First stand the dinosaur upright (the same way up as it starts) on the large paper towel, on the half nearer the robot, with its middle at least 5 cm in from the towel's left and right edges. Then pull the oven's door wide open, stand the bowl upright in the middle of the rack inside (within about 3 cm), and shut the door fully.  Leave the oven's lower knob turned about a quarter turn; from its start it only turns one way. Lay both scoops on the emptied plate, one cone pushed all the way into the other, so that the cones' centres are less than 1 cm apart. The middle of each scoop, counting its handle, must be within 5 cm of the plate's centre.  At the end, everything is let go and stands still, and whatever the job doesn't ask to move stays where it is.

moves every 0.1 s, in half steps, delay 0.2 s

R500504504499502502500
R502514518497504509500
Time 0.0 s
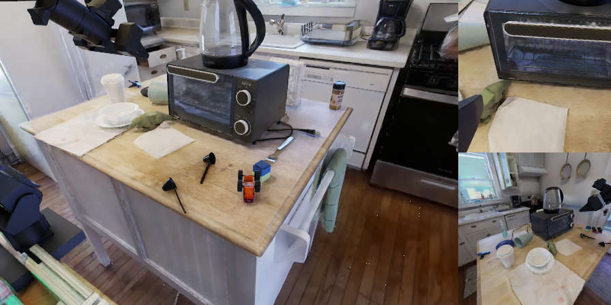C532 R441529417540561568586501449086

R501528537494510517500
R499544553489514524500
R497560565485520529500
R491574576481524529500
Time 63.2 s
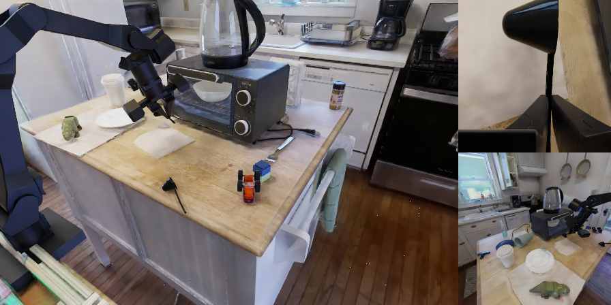C532 R445574433512593535570467564002

R468492516501482498500
R495498502
hold
hold
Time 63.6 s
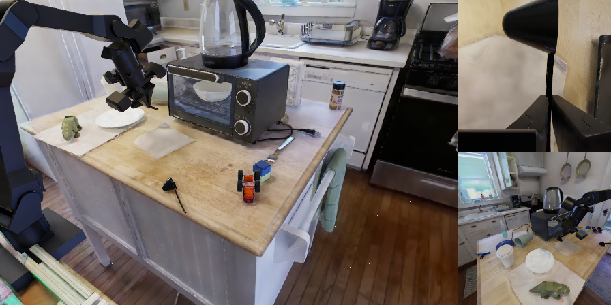C532 R435571439507593537556466575002

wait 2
R485506524499490497500
R445524578500466496500
R391546632501438492500
R347566654504422489500
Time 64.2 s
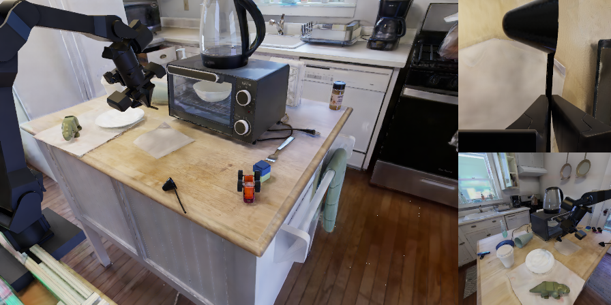C532 R433572442506593537552466578002

R338570632504426489500
R379552583505450493500
R450524532501480496500
R495506507
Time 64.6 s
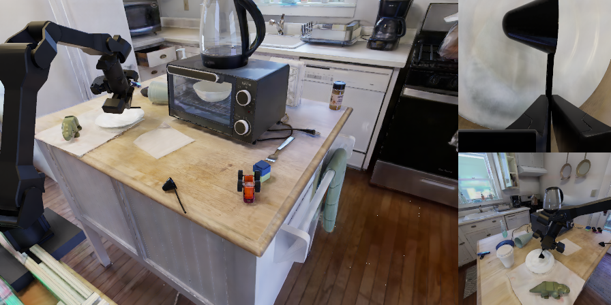C532 R404585469494592538507462592002

R504498501
hold
hold
hold
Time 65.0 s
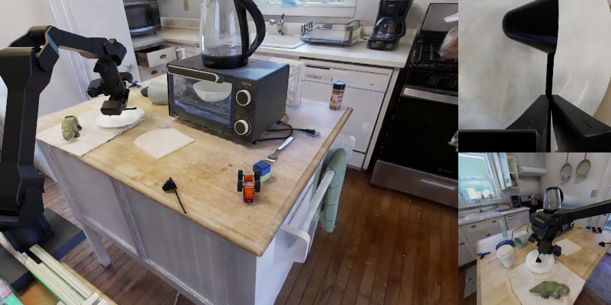C532 R401587471493592538502462592002

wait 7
R501508503
R501518503
R501526503
R501526503
R501522503
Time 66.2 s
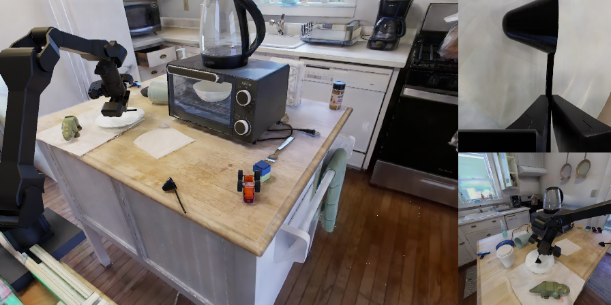C532 R401589471493592538502462592002

R501520503
R500514500
R498510499
R500504500499498502519
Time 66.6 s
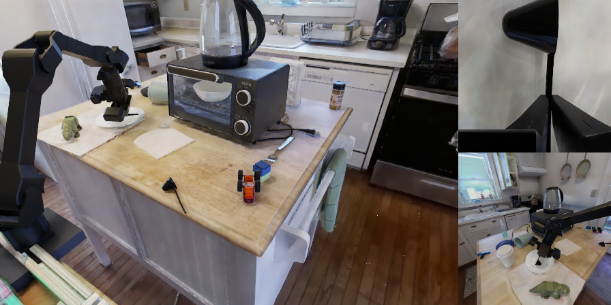C532 R401593472493592538502462592002

R501504498499498502519
R500502500500500500512
hold
hold
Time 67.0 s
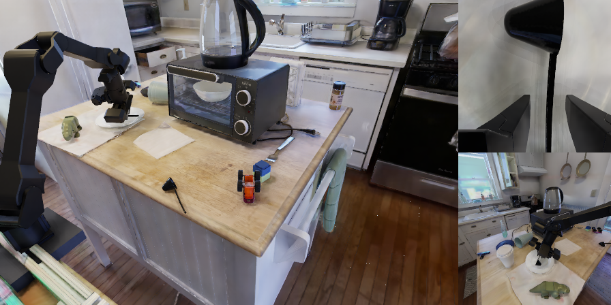C532 R401594472492592538502462592022

hold
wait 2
R500488494
R500478489
R502476488
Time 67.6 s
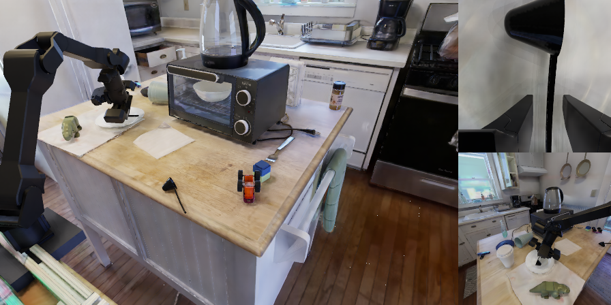C532 R401594472492592538502462592020

R500476487
R502478484
R501480481
R499482478500500500505
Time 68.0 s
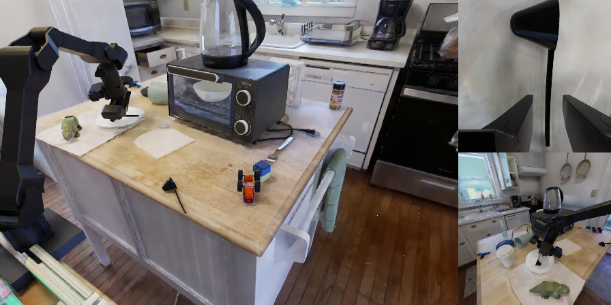C532 R401589469492592538502462592020

R498486478500500500505
R500486477500500500506
R500486477
R498486476500500500506
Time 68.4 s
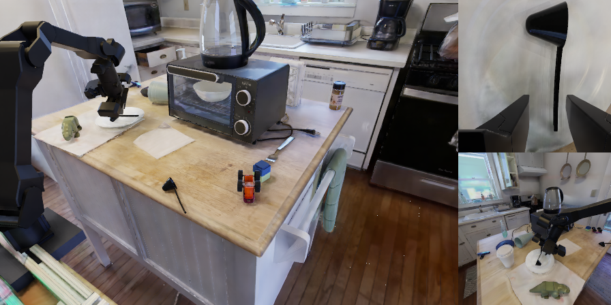C532 R401585465492592538502462592024

R498486476
R499490487
R500496496
hold
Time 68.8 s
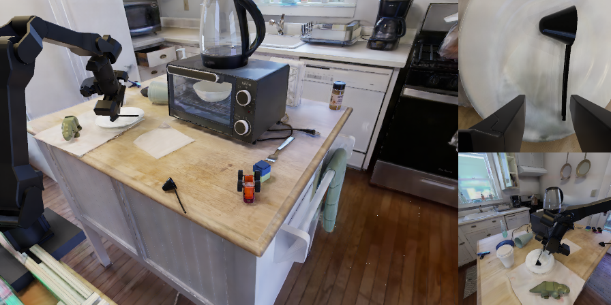C532 R401582461492592539502461592029

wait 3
R508500496
R534500489497506501500
R564500477497512501500
R594500460495520502500
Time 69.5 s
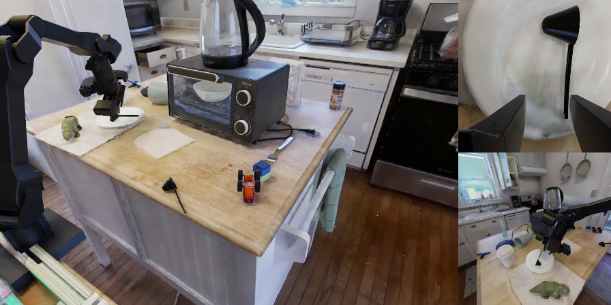C532 R402582460492592538503462592029

R615502443495526502500
R632502425494530504500
R640504405494534504500
R641502386495536507500
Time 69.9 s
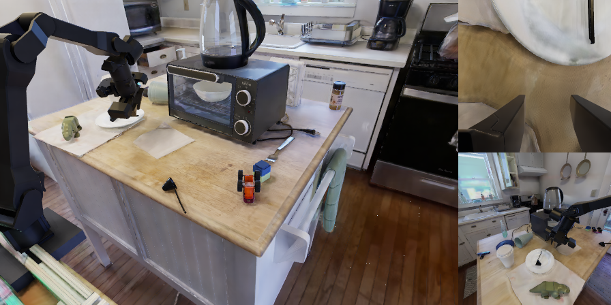C532 R422582451497593536517465592029

R635504367495540507500
R623504352497542507500
R605508343497544509500
R586506338498542510500
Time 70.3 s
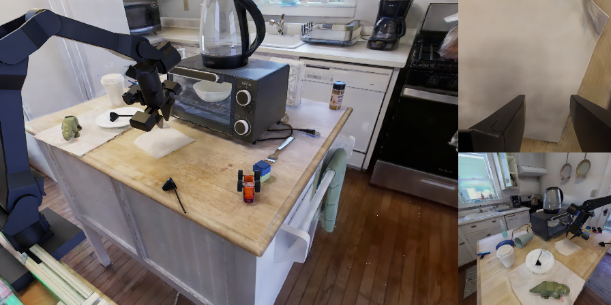C532 R454583423503594533546469583029

R567508337499542508500
R545508344499542508500
R527508352501540509500
R513508366502536507500
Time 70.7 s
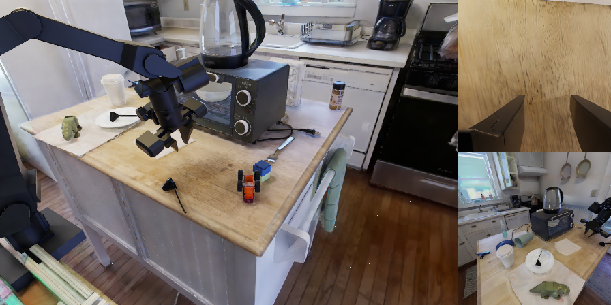C532 R467584394506595531568473568029

R502510386502532507500
R495506404502528505500
R490506424502522505500
R490504447503516503500
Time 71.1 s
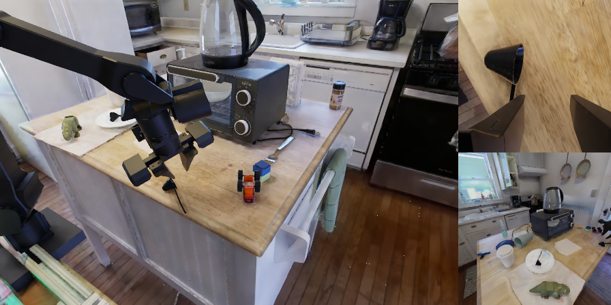C532 R470585368509595531584476549029

R494502470502510501500
R498500489
hold
hold
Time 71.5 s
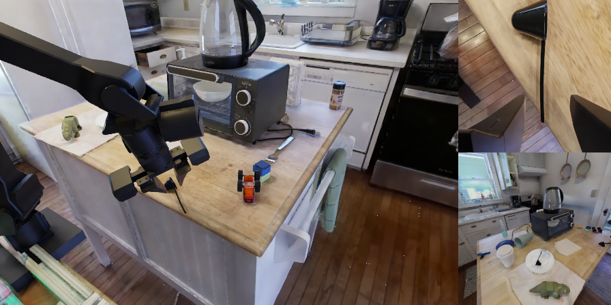C532 R468585358511594531589477540029

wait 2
R500510504
R501518509
R501524509499500502495
R502524507499500502495
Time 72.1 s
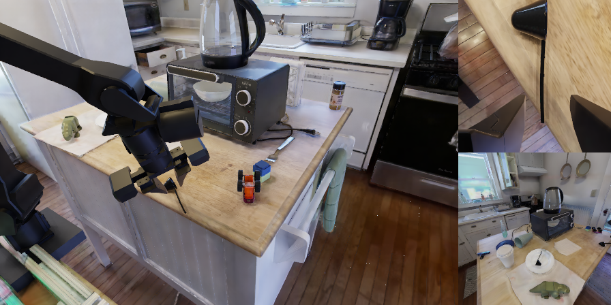C532 R468586358511594531589476540029

R502524507500500500493
R502526507
R501524509
R502524507
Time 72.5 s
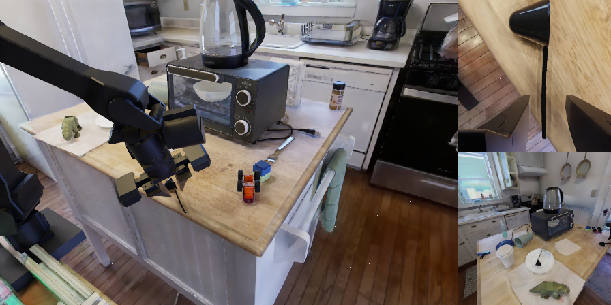C532 R468592360511594531588476540018

R502522505
R502518505
R500514504
R499510502
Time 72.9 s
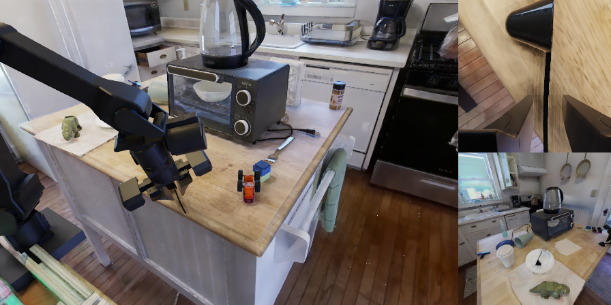C532 R469595362511594531588476540019

R500504500499500502495
R500502500499500502495
R501502498500502500491
R501502498500502500495
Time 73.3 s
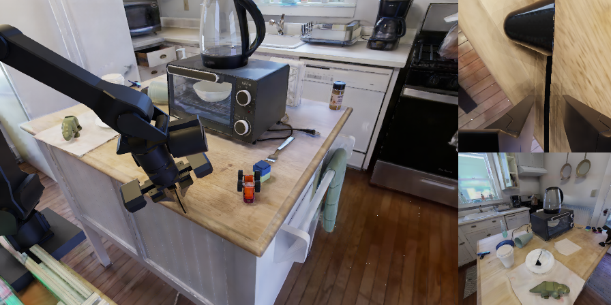C532 R469597362510594531589477540014

R500502500500500500494
R500502500500500500496
hold
hold
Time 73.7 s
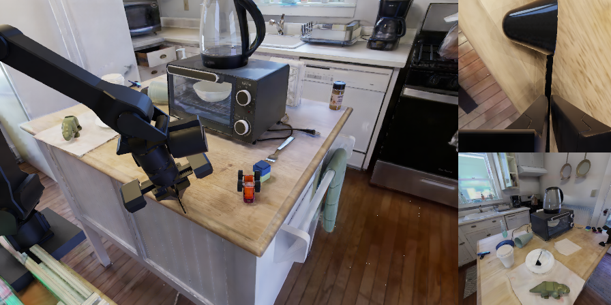C532 R469597362511594531589477540002

R500492500500500500505
R498482499
R503476499
R502476501
R500478500
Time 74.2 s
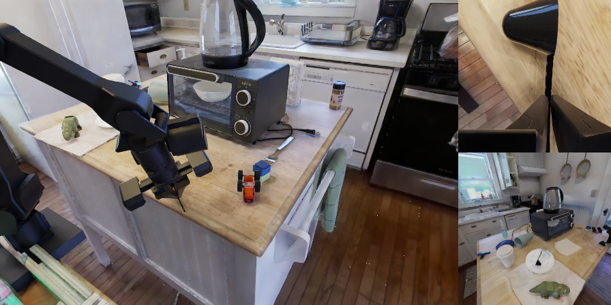C532 R469595362510594531589477540002

R500476500
R500476500
R502476501
R502486501
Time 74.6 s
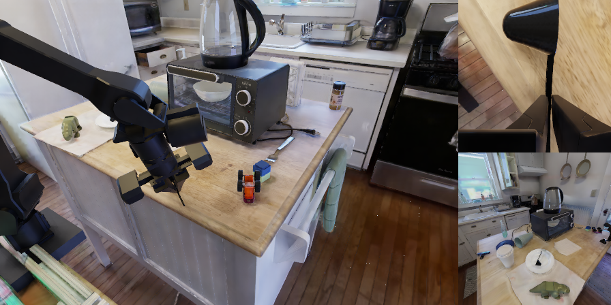C532 R469591362510594531589477540002

R500494500
hold
hold
R500496506499498497500
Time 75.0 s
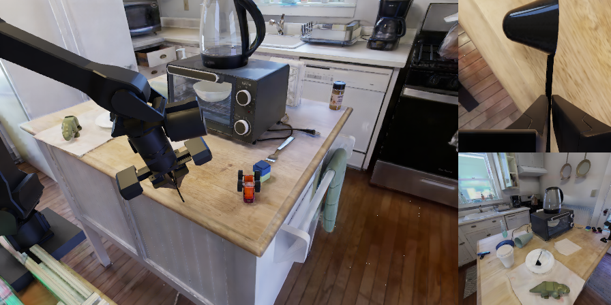C532 R469588362510594531589477540002

R497492526498490495500
R489490553494482493500
R483486575493476491500
R475482591492470486500
R462478601493466485500
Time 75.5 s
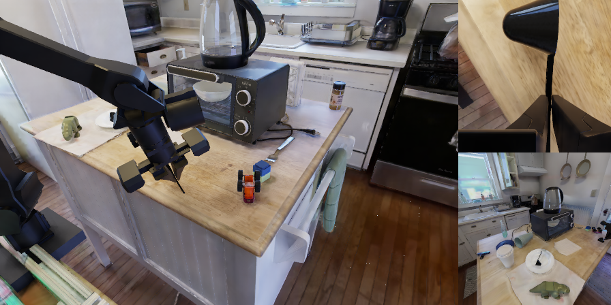C532 R467587369511595529584475548002

R453474604496464482500
R445474601498466482500
R442476592497470484500
R446478576499474485500
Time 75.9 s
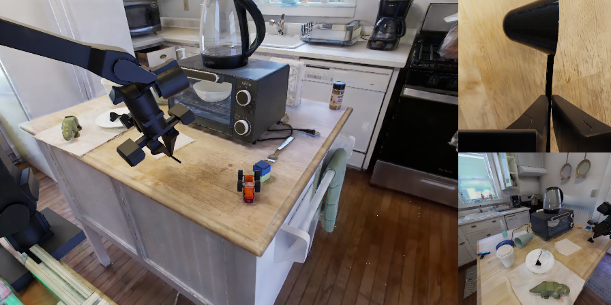C532 R459582390515595529567469567002

R456482556502480488500
R473488533502488494500
R489496513
R499496504
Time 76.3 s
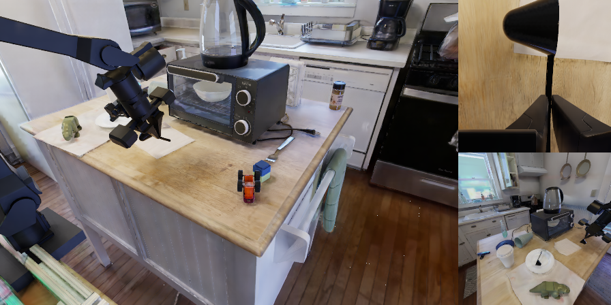C532 R449579404518593531552464578002

hold
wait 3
R500498513501498498500
R496496545502492494500
R489494592503484491500
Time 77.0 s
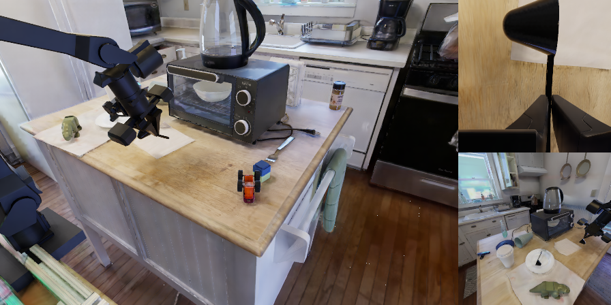C532 R449578405518593532550463578002

R475492636504478489500
R451494667505472487500
R422500687510468485500
R390508692512468485500
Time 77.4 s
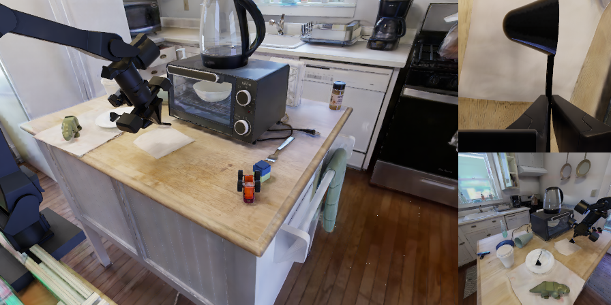C532 R445577426520591536538459583002

R366514683513470488500
R353518659512472490500
R355522625514474492500
R377520589510480495500
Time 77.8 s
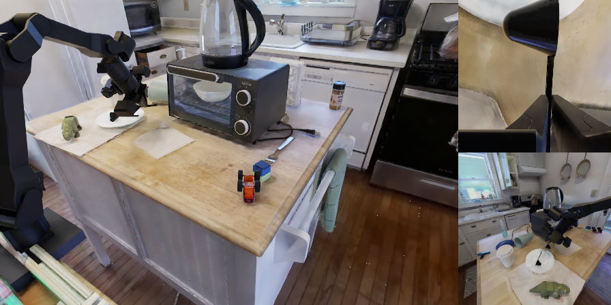C532 R422579463519586547515450585002

R424514551507488498500
R469504520
R496500505
hold
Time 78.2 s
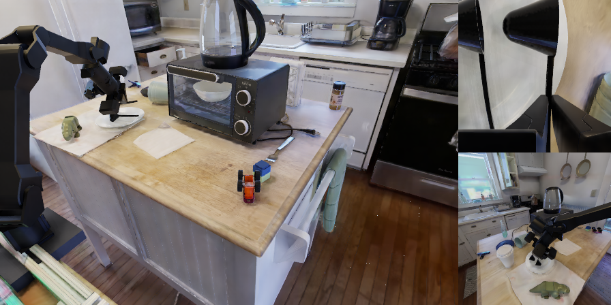C532 R401583479515582555503444583002

hold
hold
R503510493494504498500
R502520488489506496500
R502522484484504496500
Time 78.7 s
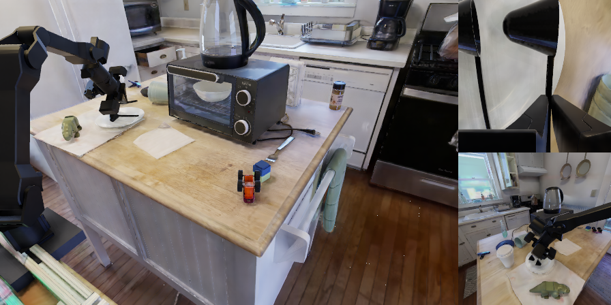C532 R401583479515582555503444583002

R499522485484502498500
R500514483483502500500
R500512483481500499500
R499508485485500501500
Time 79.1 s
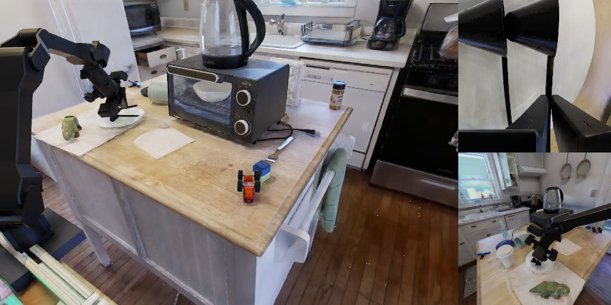C532 R401588476519588544504455589002

R500506489491500501500
R500506489
R497506490496500500500
R500506489
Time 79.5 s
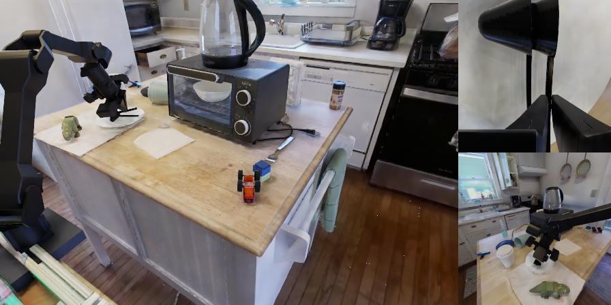C532 R401589473519591537504461592002

R499504491496500499500
R500506494
hold
hold
